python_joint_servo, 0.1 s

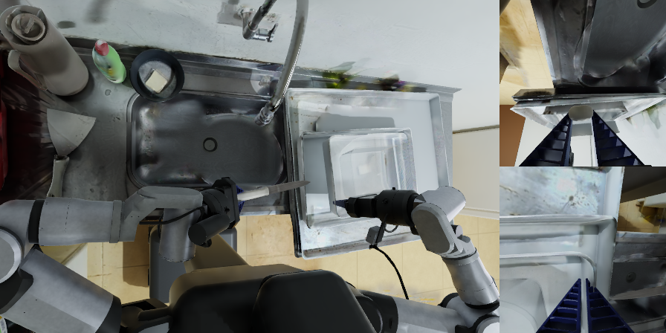R joints 88 -96 -99 -126 56 -79 -74, 211 -334 155, -11 22 -97, -9 97 23, 9. L joints -92 72 -71 -143 86 44 -107, 238 -30 153, 8 -59 -80, 99 13 1, 26. Camera 304 191 897, 2 -31 -95, 0 -95 31
right.servo_j([1.531, -1.679, -1.725, -2.202, 0.983, -1.376, -1.286])
right.gripper.move(0.009)
left.servo_j([-1.605, 1.264, -1.234, -2.501, 1.505, 0.766, -1.863])
left.gripper.move(0.026)

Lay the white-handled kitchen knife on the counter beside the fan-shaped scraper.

right.gripper.move(0.000)
left.servo_j([-1.582, 1.299, -1.232, -2.516, 1.508, 0.739, -1.838])
left.gripper.move(0.000)
